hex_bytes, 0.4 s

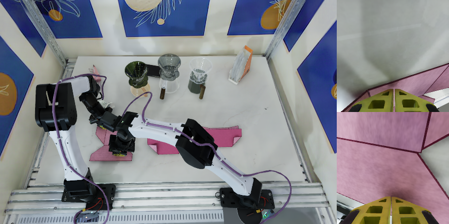R -220 825 288, -37 91 -19, 93 38 0, 0. L -275 837 421, 39 84 -37, 92 -38 9, 0. Camera 851, -1 86 52, 100 1 0

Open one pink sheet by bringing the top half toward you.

7A58D692E81282E7EEFFF800800800800800800FFF
